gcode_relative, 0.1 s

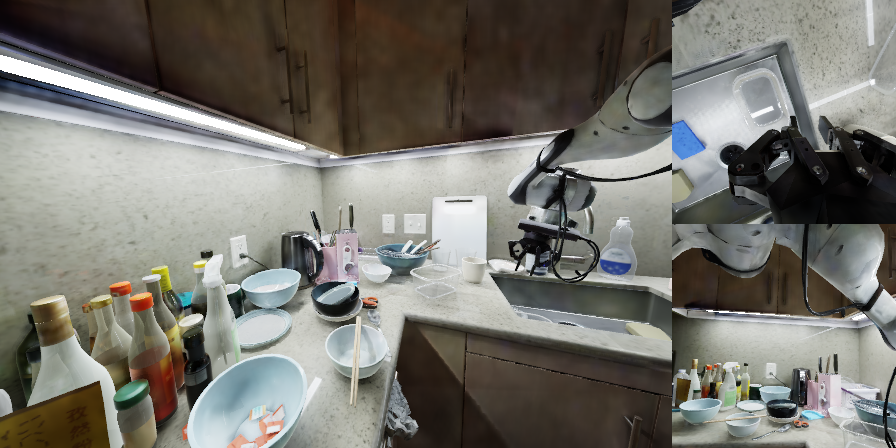R 436 -542 270, 19 11 -97, 96 17 21, 35. Camera 260 403 572, 79 -59 -15, -60 -80 -5

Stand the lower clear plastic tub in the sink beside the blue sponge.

G91 G1 X9.9 Y8.0 Z1.4 A-0.4 B-0.1 C-1.3 S35.7
